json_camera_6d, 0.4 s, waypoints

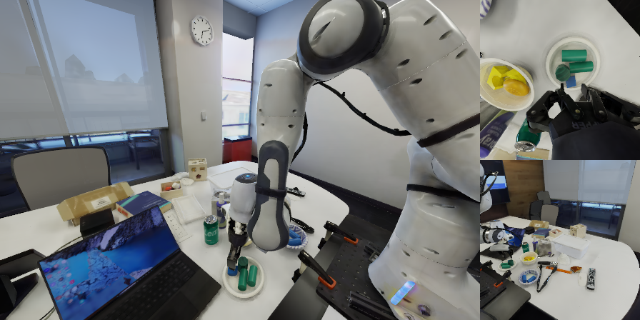R -19 364 599, -12 92 37, -26 34 -91, 48. Camera 612, 3 -94 -34
{"arm": {"position": [-0.019, 0.364, 0.599], "rotation": [0.960, 0.200, -0.198, -0.257, 0.335, -0.906], "gripper": 0.048}}

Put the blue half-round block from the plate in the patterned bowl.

{"arm": {"position": [-0.022, 0.374, 0.599], "rotation": [0.993, 0.115, 0.000, -0.046, 0.400, -0.915], "gripper": 0.047}}
